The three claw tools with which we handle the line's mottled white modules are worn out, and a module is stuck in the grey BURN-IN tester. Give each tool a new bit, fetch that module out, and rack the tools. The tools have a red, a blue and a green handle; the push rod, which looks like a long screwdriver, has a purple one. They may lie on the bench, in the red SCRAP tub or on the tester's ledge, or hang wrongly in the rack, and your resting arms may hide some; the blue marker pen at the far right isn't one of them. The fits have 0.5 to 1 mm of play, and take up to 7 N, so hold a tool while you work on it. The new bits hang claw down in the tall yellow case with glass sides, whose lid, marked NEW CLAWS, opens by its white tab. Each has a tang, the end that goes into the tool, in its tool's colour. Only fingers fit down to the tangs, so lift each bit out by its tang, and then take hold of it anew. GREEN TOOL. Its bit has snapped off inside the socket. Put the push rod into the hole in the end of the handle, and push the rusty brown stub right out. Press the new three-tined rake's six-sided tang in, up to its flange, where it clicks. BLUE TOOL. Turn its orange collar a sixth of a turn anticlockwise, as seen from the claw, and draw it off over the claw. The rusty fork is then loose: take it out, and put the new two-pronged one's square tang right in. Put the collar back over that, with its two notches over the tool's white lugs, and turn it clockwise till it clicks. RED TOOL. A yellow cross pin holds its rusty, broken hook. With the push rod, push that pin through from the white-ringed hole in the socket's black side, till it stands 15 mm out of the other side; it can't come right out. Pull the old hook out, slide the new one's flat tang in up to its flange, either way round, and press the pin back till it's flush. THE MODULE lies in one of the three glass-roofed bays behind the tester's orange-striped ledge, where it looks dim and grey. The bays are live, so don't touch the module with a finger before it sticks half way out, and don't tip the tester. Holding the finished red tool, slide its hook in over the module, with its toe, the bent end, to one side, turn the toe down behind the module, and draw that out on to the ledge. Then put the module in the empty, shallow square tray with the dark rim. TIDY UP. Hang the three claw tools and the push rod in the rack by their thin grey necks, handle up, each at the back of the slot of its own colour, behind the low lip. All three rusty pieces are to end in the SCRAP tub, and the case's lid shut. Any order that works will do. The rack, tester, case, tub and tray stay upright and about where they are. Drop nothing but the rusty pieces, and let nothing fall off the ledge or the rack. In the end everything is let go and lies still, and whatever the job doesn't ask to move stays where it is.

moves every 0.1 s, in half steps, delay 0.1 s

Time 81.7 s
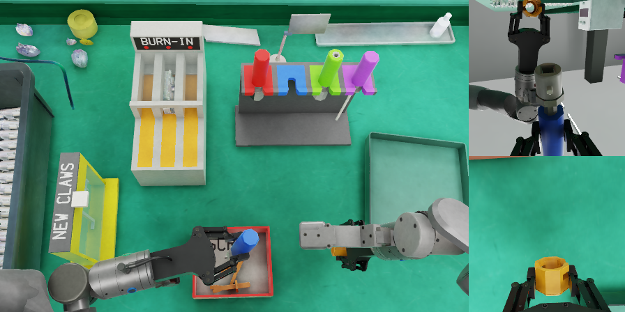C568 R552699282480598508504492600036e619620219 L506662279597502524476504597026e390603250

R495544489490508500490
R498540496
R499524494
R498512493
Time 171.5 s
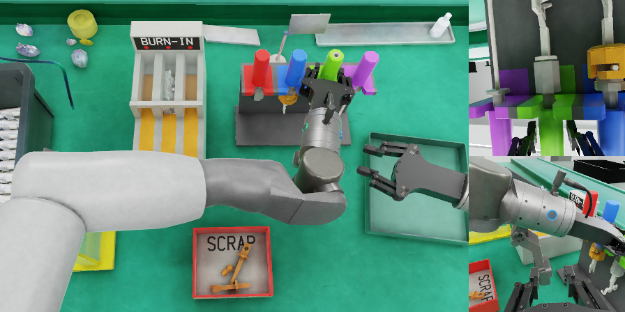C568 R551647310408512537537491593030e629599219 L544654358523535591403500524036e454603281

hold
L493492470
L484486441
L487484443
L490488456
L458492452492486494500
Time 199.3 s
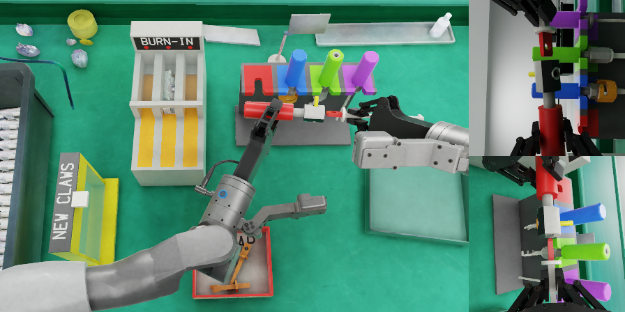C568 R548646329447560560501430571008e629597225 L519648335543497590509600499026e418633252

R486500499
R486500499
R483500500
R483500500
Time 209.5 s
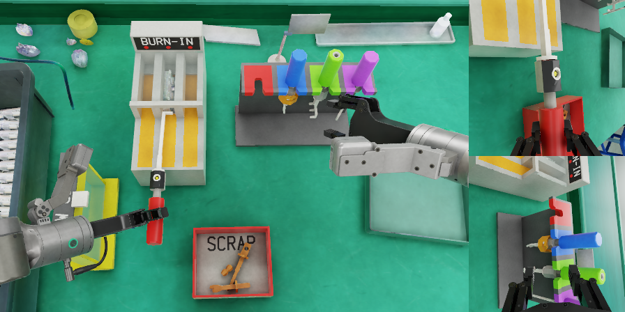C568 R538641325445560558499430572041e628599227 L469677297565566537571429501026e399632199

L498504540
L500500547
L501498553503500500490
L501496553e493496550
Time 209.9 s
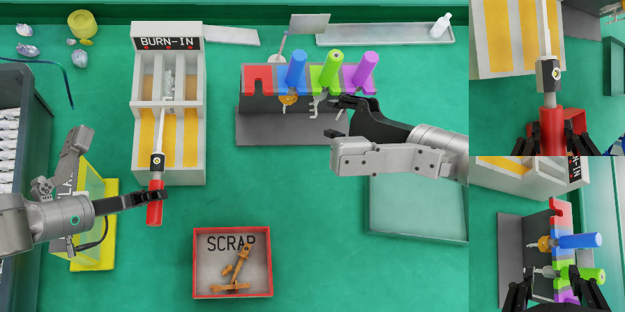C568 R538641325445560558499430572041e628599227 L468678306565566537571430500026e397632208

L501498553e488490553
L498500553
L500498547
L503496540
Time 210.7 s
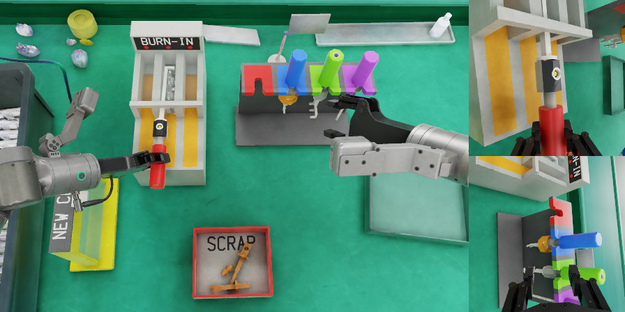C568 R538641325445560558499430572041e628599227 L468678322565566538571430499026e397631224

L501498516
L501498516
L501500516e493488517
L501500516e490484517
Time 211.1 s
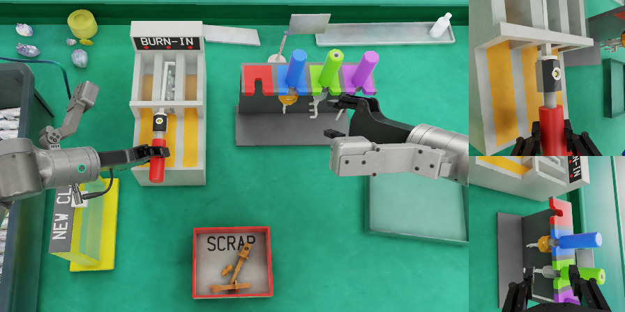C568 R538641325445560558499430572041e628599227 L468678325566565538571429499026e397630226

L499500512
L501498506
hold
hold
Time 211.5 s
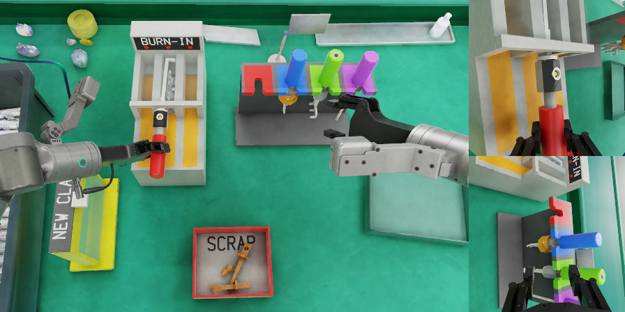C568 R538641325445560558499430572041e628599227 L468678326565566538571430499026e396629229

hold
L503500500499500514490
L503500500499498532490
L503496502500500537490
L504494501500500537490
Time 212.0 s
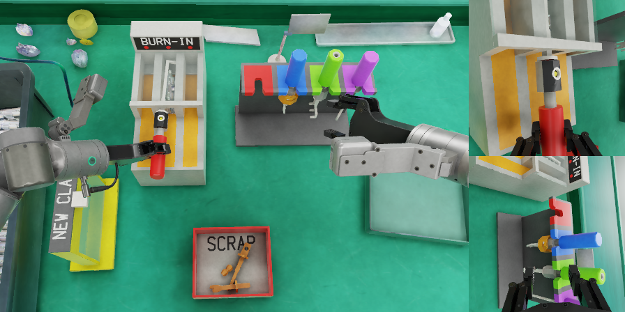C568 R538641325445560558499430572041e628599227 L468678326552577537583444501026e398629232

L506494502500500534490
L506496502500502534490e516492546
L505498504500502537490e517488552
L506498502500502537490
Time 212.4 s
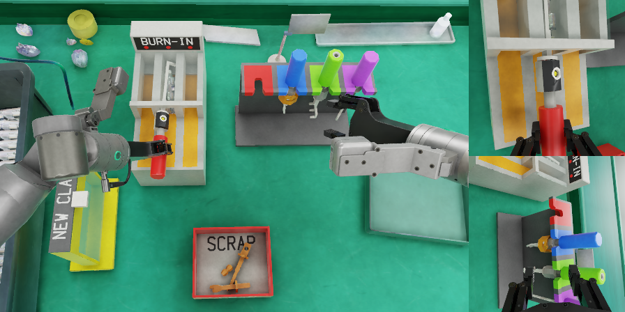C568 R538641325445560558499430572041e628599227 L467679326532588536594465502026e401628240

L506498502500502537490
L506498502498500536490
L508498486500500520490e497468538
L506498475501502506490e475466511
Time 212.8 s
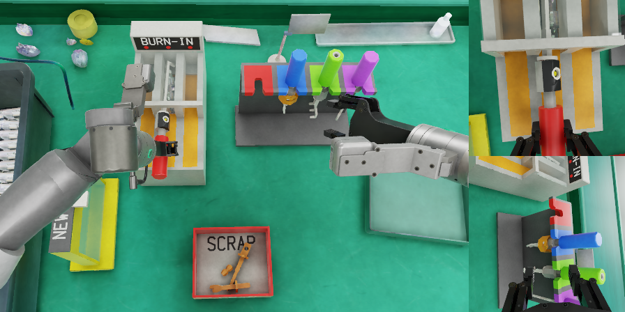C568 R538641325445560558499430572041e628599227 L468679326509593535599489503026e405626249

L496500465
L499500464
L500502463e472474494
L500504460e470466497
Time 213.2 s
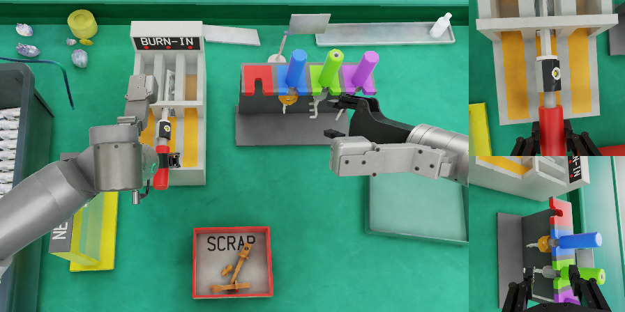C568 R538641325445560558499430572041e628599227 L468678319508593536600491502026e401622249

L496500465
L500500463
L501502461e479476495
L500504460e477468498
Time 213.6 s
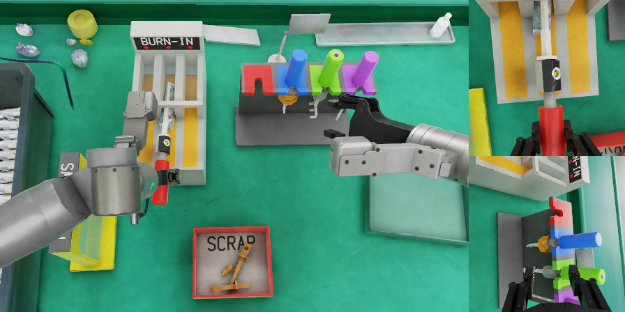C568 R538641325445560558499430572041e628599227 L469678312508593536600491502026e397618248

L497500463
L500500463
L500502460
L500504456e484476495
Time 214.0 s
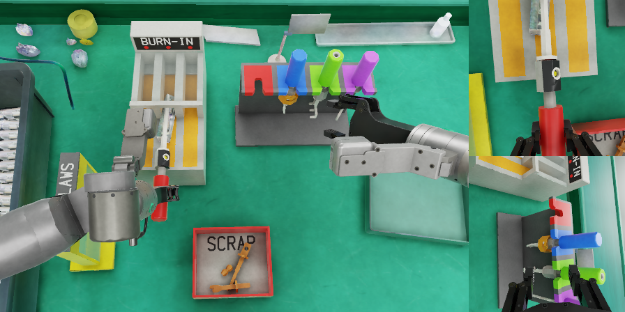C568 R538641325445560558499430572041e628599227 L469678305508593536600491502026e393614246

L501502458e483470500
L498498469
L499500474
L499502484
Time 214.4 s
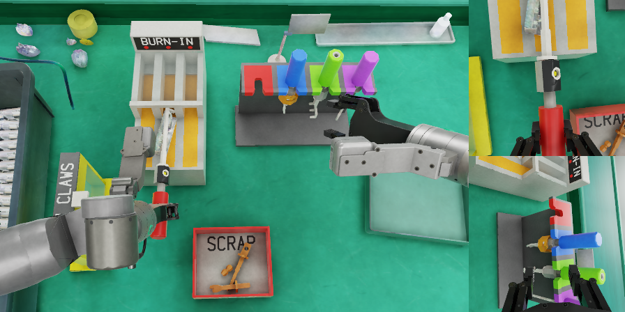C568 R538641325445560558499430572041e628599227 L469678298508593536600491502026e391610246

L499504484e494482505
L499502484e492476507
L499498484
L499500484
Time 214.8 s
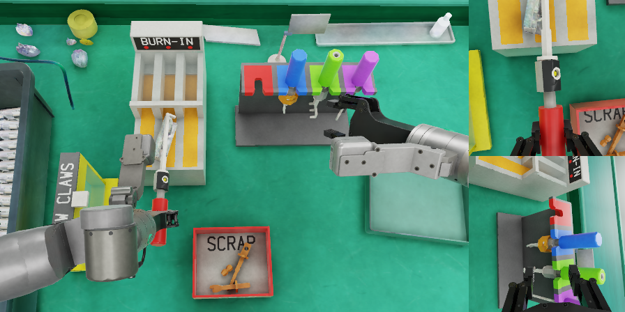C568 R538641325445560558499430572041e628599227 L469679295508593535600491502026e390608246

L499500482
L498502486
L499502492e497484508
L500502497e498484509
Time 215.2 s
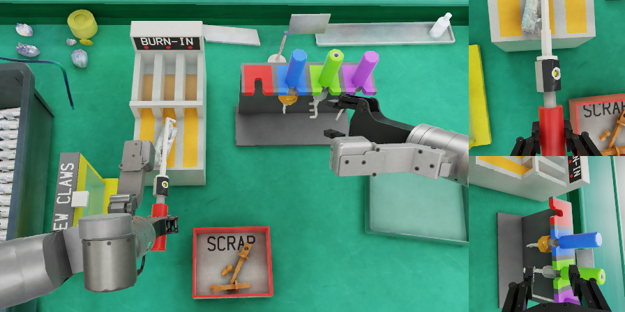C568 R538641325445560558499430572041e628599227 L469678293508593535600491502026e389607245

hold
hold
hold
L499482502
L499464504
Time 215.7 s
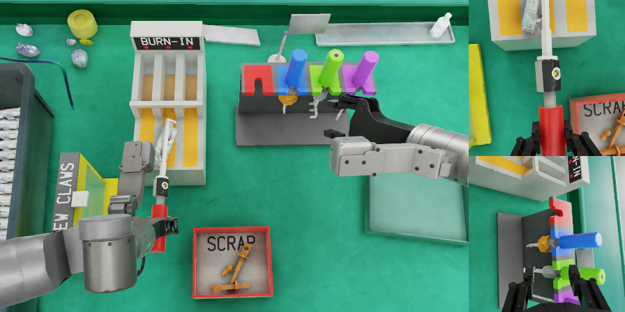C568 R538641325445560558499430572041e628599227 L469678292508593535600491502026e389605246

L500438503
L500424493
L509428539527506497490e489456505
L514438589549508494490e490464500
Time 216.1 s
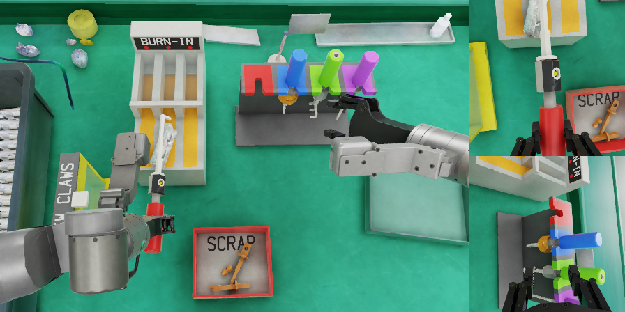C568 R538641325445560558499430572041e628599227 L469667293508592538600491501026e388601247

L515450605555510493490
L515456608556512491490
L515458601556514494490
L515458595556514499490
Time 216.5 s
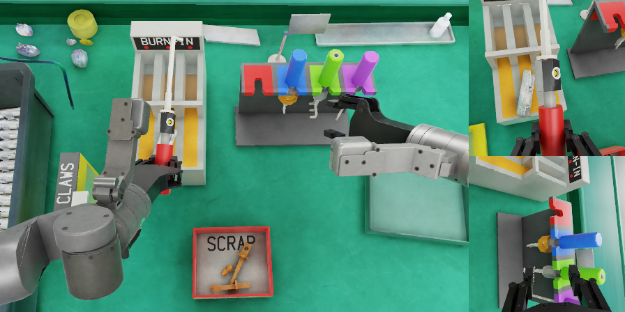C568 R538641325445560558499430572041e628599227 L474652319519563575598488485026e386598246

L522454585554518500490
L524450579556522501490
L525452571555524506490
L525456563553524509490
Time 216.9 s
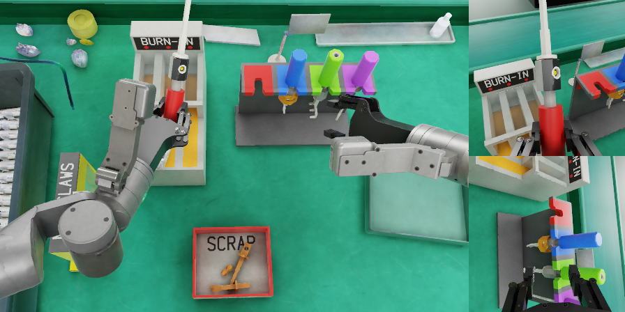C568 R538641325445560558499430572041e628599227 L479640336532527591594500467026e387600246

L529456551553526512490
L530458544554526515490
L532464534553526519490
L534468528553528522490
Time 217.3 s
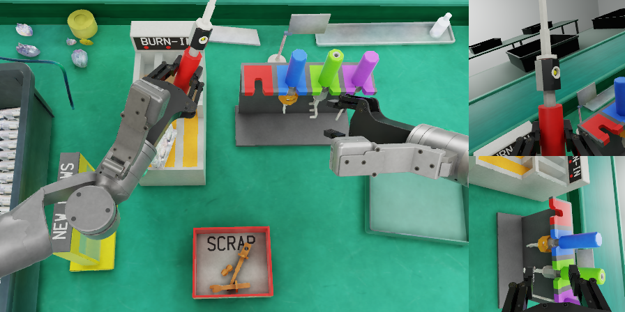C568 R538641325445560558499430572041e628599227 L485630345547497588586522455026e389601249

L535474520551528525490e522496534
L534480515549526528490e524494535
L537486507549526531490
L535492503550524534490
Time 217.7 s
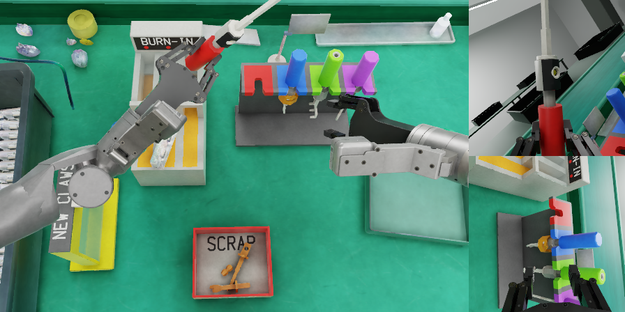C568 R538641325445560558499430572041e628599227 L493625347567478571568556453026e393602255

L533502499547522537490
L531506498546520539490
L529514494545518540490
L529520491545518540490
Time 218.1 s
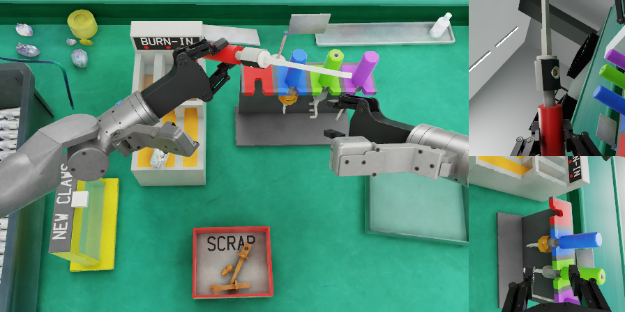C568 R538641325445560558499430572041e628599227 L500626345584478550541586469026e398601260

L526528492544516542490
L524530491544512545490
L520532490544510545490
L519536487543508546490
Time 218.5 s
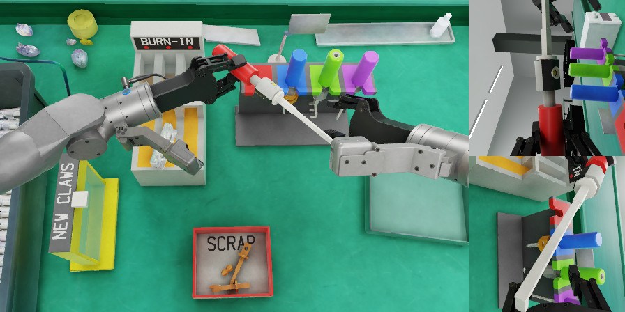C568 R538641325445560558499430572041e628599227 L506633343594493535508600497026e400598264

L517538487544506548490
L515536486544504548490
L512534494543500546490e500460510
L514532495544500545490e503458510
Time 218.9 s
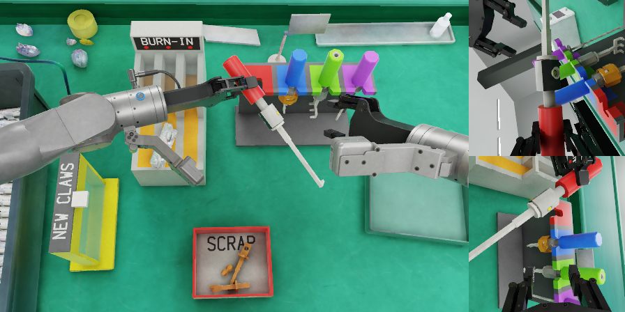C568 R538641325445560558499430572041e628599227 L509643340592519534470589533026e400592266

L515530496546498546490
L515528496544496545490
L515520496544494545490
L516514499545492543490
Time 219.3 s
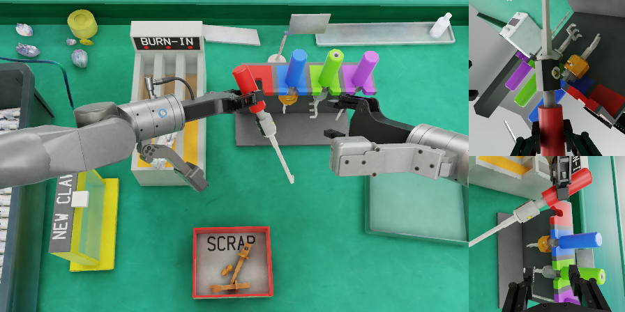C568 R538641325445560558499430572041e628599227 L511650341580536547441558556026e402586268

L516508502546492542490
L518506503548492540490
L515502503544492535490
L514504501537492530490
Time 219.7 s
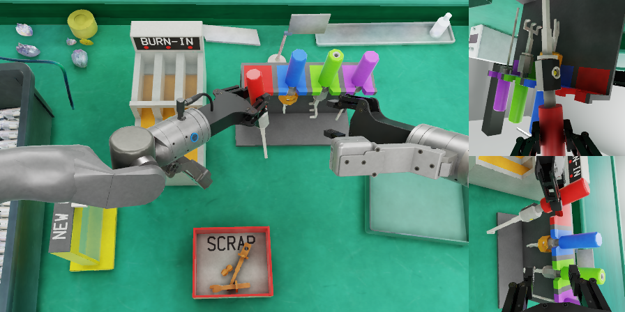C568 R538641325445560558499430572041e628599227 L513651343567538564426521564026e407582272

L509504502525494521490
L508502499515498513490
L502498501508498506490
hold
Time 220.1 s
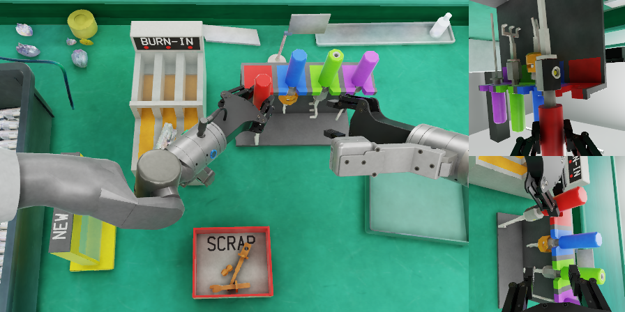C568 R538641325445560558499430572041e628599227 L515652343559535573422501563026e413581276

hold
hold
hold
hold
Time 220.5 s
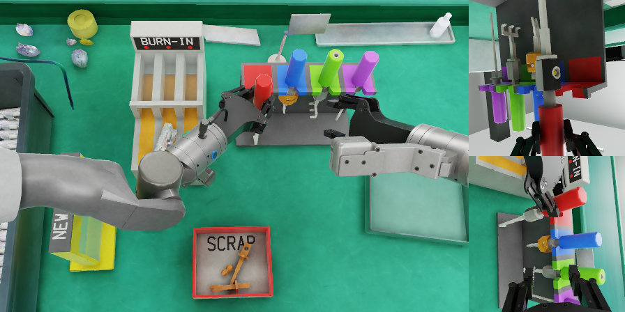C568 R538641325445560558499430572041e628599227 L515652343559535573422500563026e413581276

hold
L500500507498502503490
L501502513495502504490
L498500526
L501498533
L498498536
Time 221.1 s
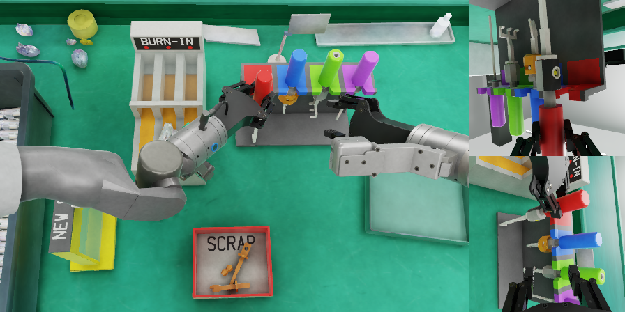C568 R538641325445560558499430572041e628599227 L515652346559537572423500564026e414580276

L498500533
L499502532e502512501
L500502527
L500500517
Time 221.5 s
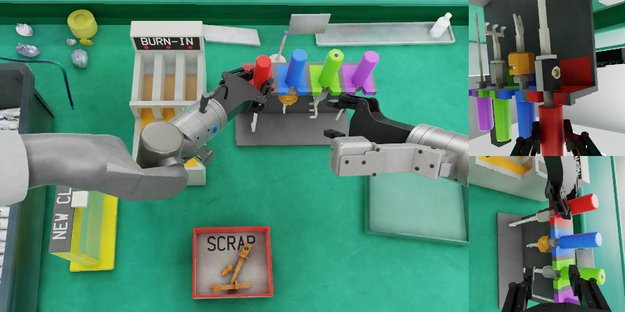C568 R538641325445560558499430572041e628599227 L514652352559538572423500563026e415581277

L499500514
L499502514
L501502516
L500508510
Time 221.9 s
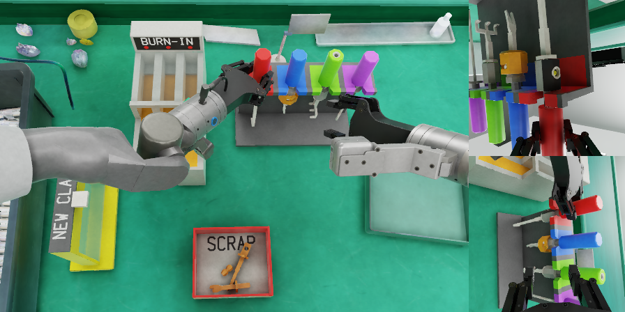C568 R538641325445560558499430572041e628599227 L514652356559537572423500563026e416582277

L501514506
L500514503
L499510502
L499506502
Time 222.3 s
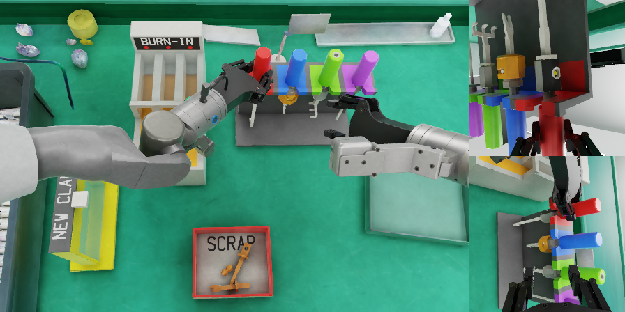C568 R538641325445560558499430572041e628599227 L515653357559537572423500563026e417583278

L499504502
hold
hold
hold
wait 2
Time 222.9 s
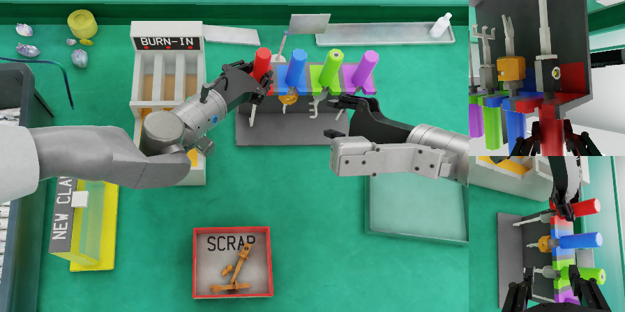C568 R538641325445560558499430572041e628599227 L515654357559537572423500563026e417584278

hold
hold
L500500500500500500517
L500500500500500500517
L500500500500500500515
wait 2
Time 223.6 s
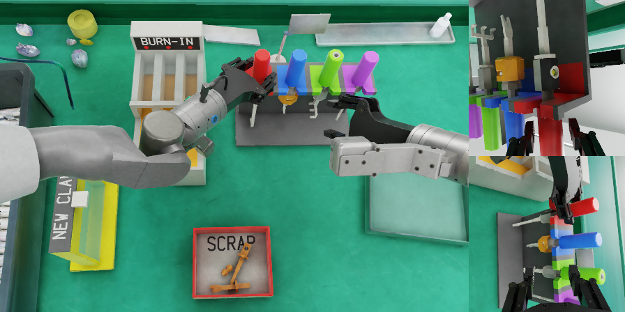C568 R538641325445560558499430572041e628599227 L514654357559537572423500563042e417584278

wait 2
L493498490
L486494482
L475490474
L469488467
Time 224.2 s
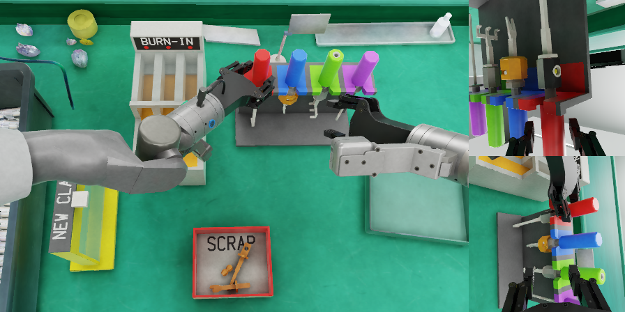C568 R538641325445560558499430572041e628599227 L512653353559537572423501563042e414582276

L470490470
L476490475
L456500465496494502500
L436508453492488504500
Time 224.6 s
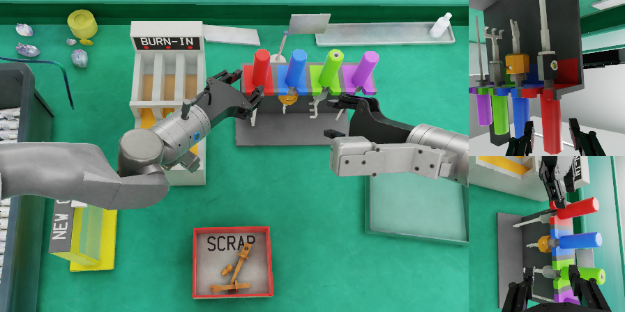C568 R538641325445560558499430572041e628599227 L507652348558538572422501563042e408580273

L416530448484480508500
L411544449480476510500e449506458
L409550445477474511500e449514455
L411550442477474511500
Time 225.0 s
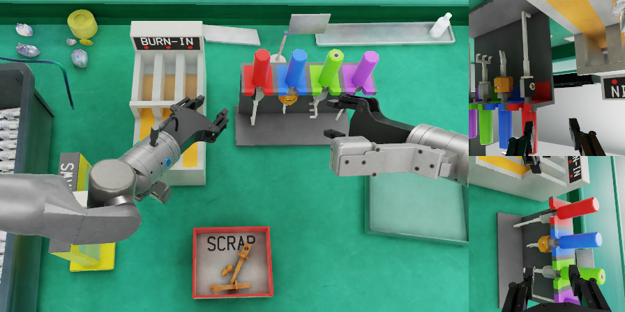C568 R538641325445560558499430572041e628599227 L487660336542552575412502548042e398579264

L413548439477476511500
L413548436477476511500
L425538443480480510500
L439530448483484510500e466516455
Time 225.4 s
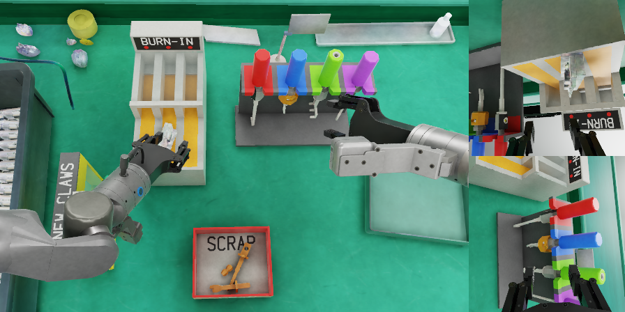C568 R538641325445560558499430572041e628599227 L470670324525566571405501532042e391581256

L459518465491490506500e474522461
L475514477493492502500
L488506489
L497502498
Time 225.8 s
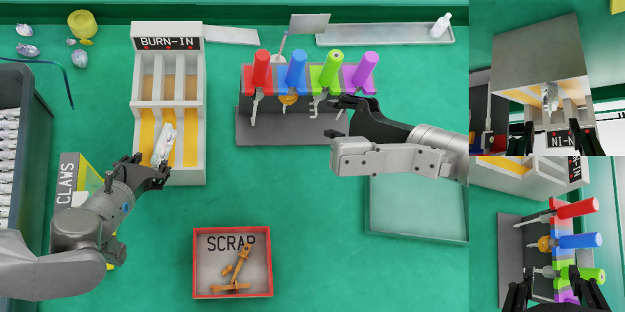C568 R538641325445560558499430572041e628599227 L464672319518570569404499526042e387583252

hold
hold
L502518514500502500500
L505532526
L505532526
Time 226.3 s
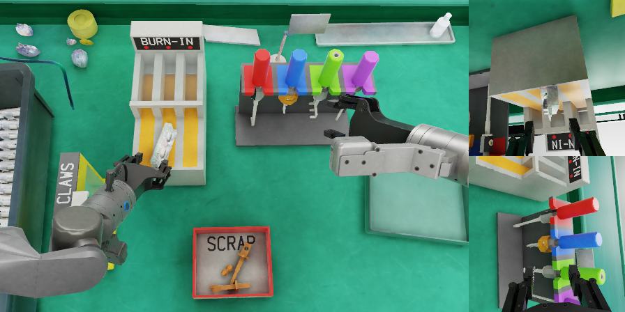C568 R538641325445560558499430572041e628599227 L465675322519571568404499527042e388584253

L506526522
L504520518e507520508
L505516516e503518502
L505514511
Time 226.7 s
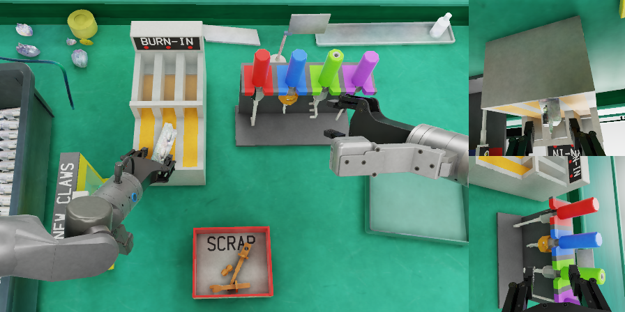C568 R538641325445560558499430572041e628599227 L466679325519571568404499527042e391586256

L505512511
L505510511
L502508507
L502508507
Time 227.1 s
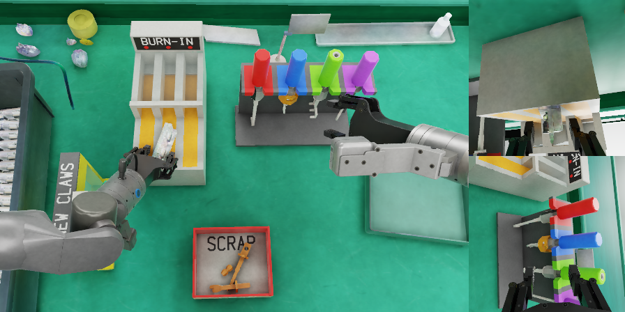C568 R538641325445560558499430572041e628599227 L466682327519571568404499527042e392588258

L502508507
L504504505500500497460
L502502501500500497460
L499500502500500500472
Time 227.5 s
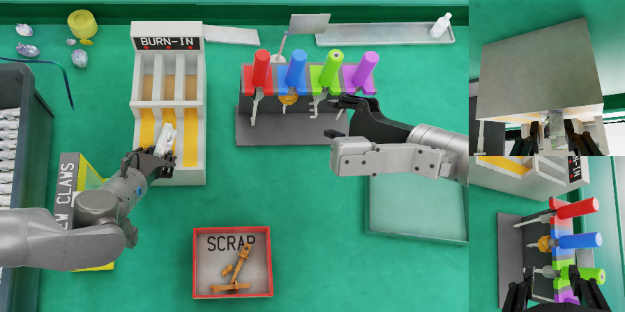C568 R538641325445560558499430572041e628599227 L467683328519571568404500527025e393589258

L499500502500500500481
L499500502500500500481
L499500502500500500481
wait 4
R495512489490496503500 L498488499
R491526478482492507500 L498474499
R485548467468488514500 L520444497503512502490
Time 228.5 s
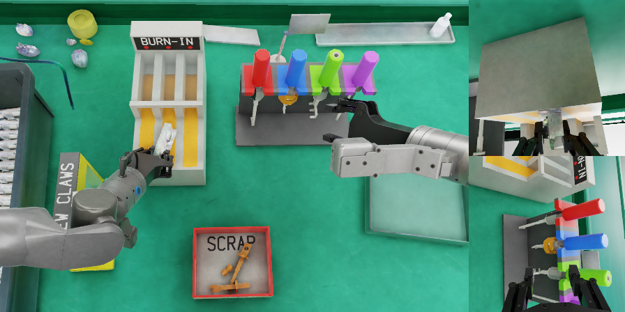C568 R538643323443562554498434575041e628600227 L466682328519571568404500527020e392588258

R480568453454484518500 L539422494508524503490
R482562460458484516500 L568416488512542507490
R484552468465486514500 L586426481516556509490
R487534481477492511500 L592442476517560510490
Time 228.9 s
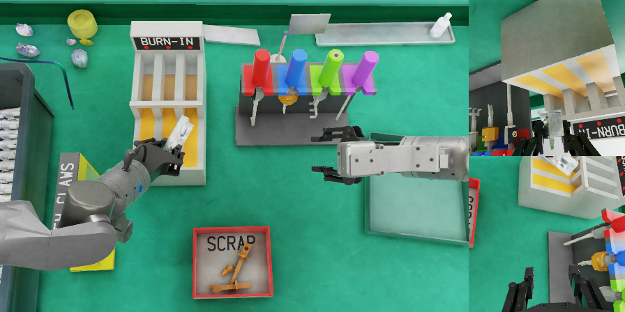C568 R534655314431567527495458590041e626605230 L476668325532569565413494549020e390582256

R493520490488496506500 L592456476516560512490
R496508495493498502500 L593470474515560513490
L591480478516560512490
L589498476515560511490
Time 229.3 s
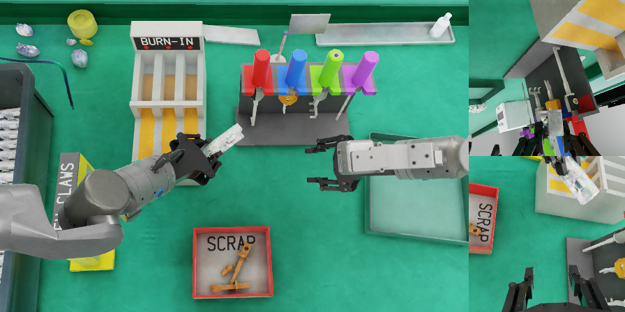C568 R533659312428566519494466594041e624608231 L496660320553566554443480580020e395576261

L589508476515560513490
L580518479513552512490
L570524482511546508490e552508541
L547522487508532506490e534516525
